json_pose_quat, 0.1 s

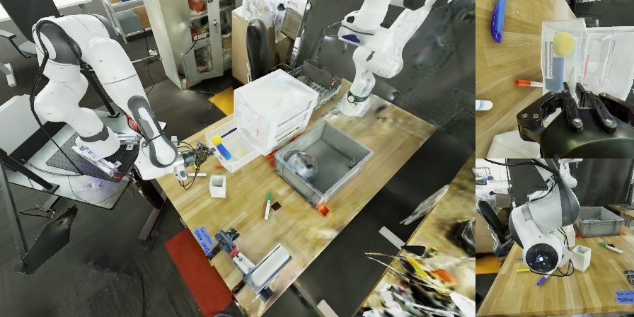R 576 74 130, 58 74 -34, 22 26 94, 15. Camera 861 -492 924, -16 57 -81, 97 26 0
{"arm": {"position": [0.576, 0.074, 0.130], "rotation": [0.183, 0.270, 0.773, 0.544], "gripper": 0.015}}

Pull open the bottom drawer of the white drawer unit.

{"arm": {"position": [0.573, 0.067, 0.128], "rotation": [0.184, 0.264, 0.775, 0.544], "gripper": 0.000}}
